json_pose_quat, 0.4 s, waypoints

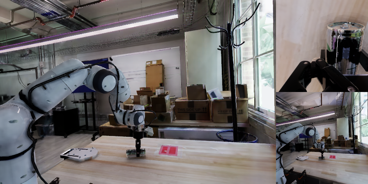R 621 -209 23, -3 7 -100, -96 -29 1, 60. Camera -313 -539 501, 95 31 -5, 30 -95 -7
{"arm": {"position": [0.621, -0.209, 0.023], "rotation": [0.017, -0.803, 0.594, 0.032], "gripper": 0.060}}

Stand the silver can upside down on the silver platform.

{"arm": {"rotation": [0.018, -0.803, 0.595, 0.031], "gripper": 0.013}}
